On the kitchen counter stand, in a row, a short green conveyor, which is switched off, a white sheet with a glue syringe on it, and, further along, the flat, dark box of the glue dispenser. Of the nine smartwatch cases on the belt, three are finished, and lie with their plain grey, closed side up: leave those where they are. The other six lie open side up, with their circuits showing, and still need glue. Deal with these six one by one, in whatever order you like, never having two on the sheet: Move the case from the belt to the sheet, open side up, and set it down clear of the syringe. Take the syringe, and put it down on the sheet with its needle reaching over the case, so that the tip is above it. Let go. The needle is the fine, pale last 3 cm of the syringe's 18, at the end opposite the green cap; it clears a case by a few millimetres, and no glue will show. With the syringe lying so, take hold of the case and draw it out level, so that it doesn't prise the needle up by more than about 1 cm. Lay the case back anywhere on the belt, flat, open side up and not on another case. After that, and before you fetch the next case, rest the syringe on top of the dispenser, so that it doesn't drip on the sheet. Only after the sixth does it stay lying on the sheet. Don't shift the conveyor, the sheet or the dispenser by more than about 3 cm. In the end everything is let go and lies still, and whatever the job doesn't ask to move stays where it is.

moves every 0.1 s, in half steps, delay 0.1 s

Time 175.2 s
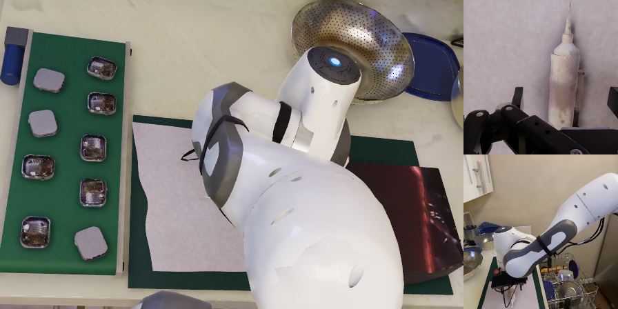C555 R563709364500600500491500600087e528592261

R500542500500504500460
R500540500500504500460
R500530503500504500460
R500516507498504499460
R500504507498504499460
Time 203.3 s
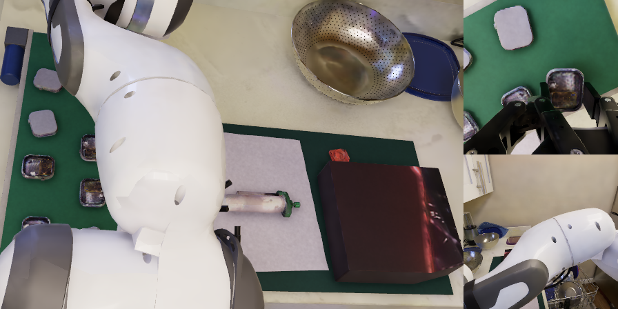C555 R495697411485599504540502592039e510619288

R500538527502508494490
R499528519500506493490
R498524516501506491490
R498520513501506491490
R497518510501506491490
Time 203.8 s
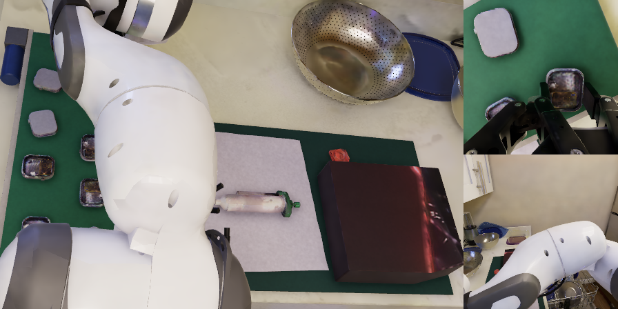C555 R495701414484599505541502591039e509625291

R497514510501506491490
R499514512501506491490
R499514512501506491490
R499514512501506491490
R496514509502504494490
R497510508
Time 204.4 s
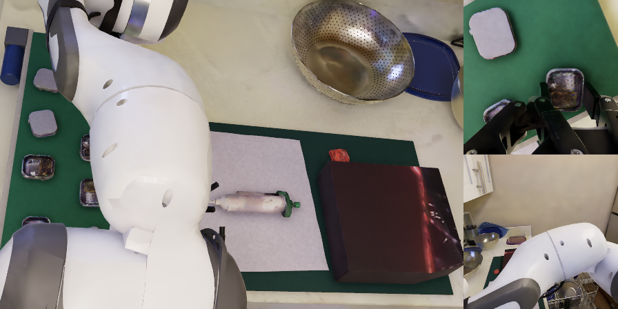C555 R495703415487599505542501591039e508626291

R500506507
R503500507
R504500505
hold
hold
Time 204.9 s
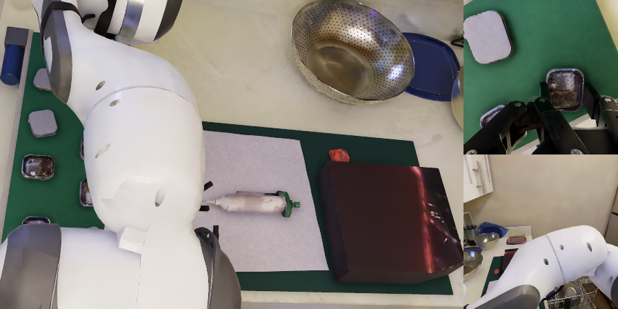C555 R495703416488599506543500590039e507627292

hold
hold
hold
R500498500500500500540
R500494500500500500540
R501476498500500500540
